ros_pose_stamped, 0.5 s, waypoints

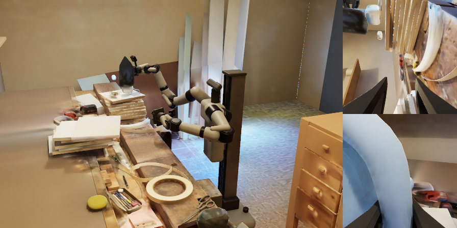R 577 -396 376, 91 41 -1, 41 -91 -3, 28. L 466 48 195, 31 -94 -17, -13 14 -98, 35. Base. Camera 872 1953 913, -25 -91 -34, -96 27 0
right_pose: {position: {x: 0.5770, y: -0.3960, z: 0.3758}, orientation: {x: -0.697, y: -0.137, z: -0.686, w: 0.159}}
right_gripper: {position: 0.0284}
left_pose: {position: {x: 0.4663, y: 0.0485, z: 0.1955}, orientation: {x: -0.150, y: 0.751, z: -0.639, w: 0.078}}
left_gripper: {position: 0.0347}
base: {forward: 0.0000, left: 0.0000, turn_left: 0.000}

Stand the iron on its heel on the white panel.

right_pose: {position: {x: 0.5761, y: -0.3011, z: 0.3840}, orientation: {x: -0.683, y: -0.186, z: -0.675, w: 0.209}}
right_gripper: {position: 0.0000}
left_pose: {position: {x: 0.4665, y: 0.0485, z: 0.1952}, orientation: {x: -0.150, y: 0.751, z: -0.638, w: 0.078}}
left_gripper: {position: 0.0362}
base: {forward: 0.0000, left: 0.0000, turn_left: -0.001}
